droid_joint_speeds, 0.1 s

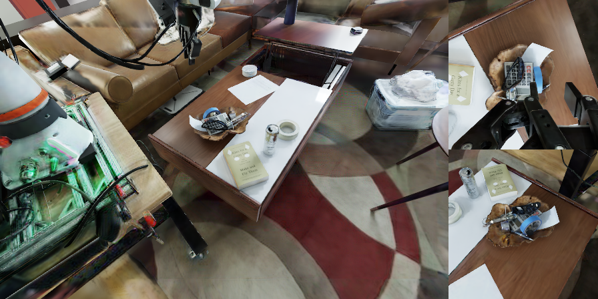R joints 0 7 -2 -141 20 140 -7, 450 23 429, -11 23 -97, 20 96 20, 35. Camera 162 -562 718, 34 52 -78, 77 -63 -8

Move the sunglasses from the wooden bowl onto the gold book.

[-0.08, 0.45, 0.03, 0.21, 0.30, 0.13, -0.17, 0.59]
